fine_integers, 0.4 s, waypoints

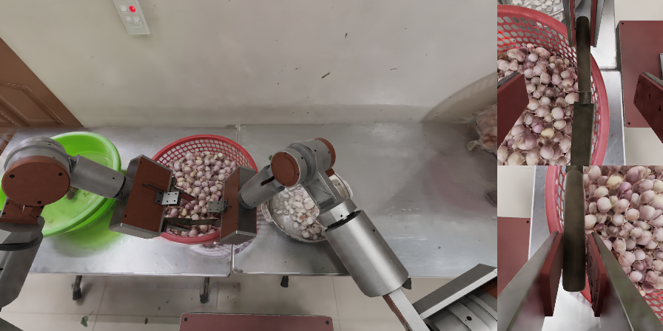R 500 97 206, -1 50 -87, 100 0 -1, 15. L 503 168 250, 0 -56 -83, -100 0 -1, 70. Camera 303 3 796, 52 3 -85, 1 -100 -2
50036,9678,20578,-19305,-19230,-5058,1508,50285,16822,25026,18820,-18900,5794,7007

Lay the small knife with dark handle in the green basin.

50058,9461,20346,-19394,-19180,-4983,0,50256,16550,24156,18854,-18893,5835,4316
